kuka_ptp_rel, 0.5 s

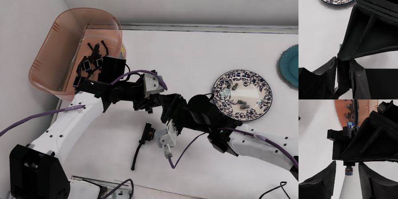R joints 50 100 51 29 -18 -84, 305 97 169, 32 88 -34, 32 23 92, 38. L joints -17 88 63 -32 47 53, 322 114 173, 18 -79 -58, -98 -17 -8, 22. Camera 2 3 876, 40 18 -90, 7 -98 -16

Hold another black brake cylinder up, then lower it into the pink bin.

R: PTP_REL {A1 -8.01, A2 7.25, A3 0.57, A4 9.80, A5 -23.44, A6 -12.37}
R: GRIP(38.3)
L: PTP_REL {A1 -0.08, A2 0.01, A3 -0.03, A4 0.13, A5 -0.05, A6 -0.10}
L: GRIP(0.0)
